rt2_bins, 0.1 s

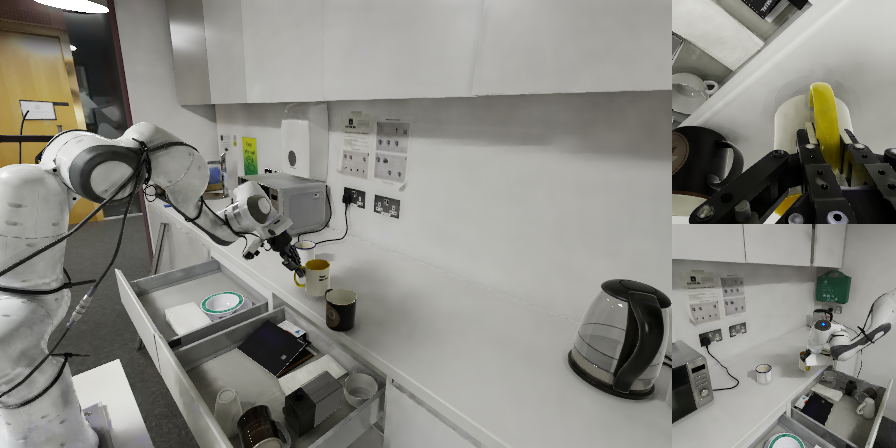R 670 27 86, 38 -33 -86, 68 73 2, 16. Camera 82 -775 580, 64 70 -31, 74 -67 2

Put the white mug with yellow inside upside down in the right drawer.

0 128 128 128 128 128 128 255
